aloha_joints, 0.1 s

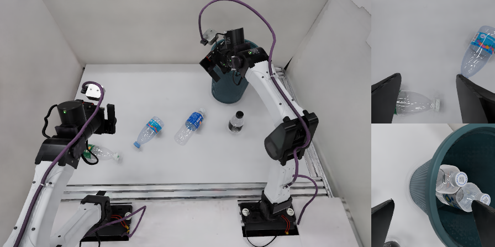R joints 18 115 120 -43 0 -32, 518 -146 275, 75 26 -61, 59 -69 42, 93. L joints -6 51 54 -33 1 5, 288 283 245, 86 -9 -51, -14 -99 -6, 67. Camera -108 11 854, 52 -2 -86, -2 -100 1
[-0.098, 0.893, 0.940, -0.580, 0.018, 0.094, 0.71, 0.320, 2.004, 2.097, -0.758, -0.007, -0.561, 0.99]

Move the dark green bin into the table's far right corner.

[-0.098, 0.893, 0.940, -0.580, 0.018, 0.094, 0.70, 0.325, 2.042, 2.132, -0.764, -0.005, -0.570, 0.60]
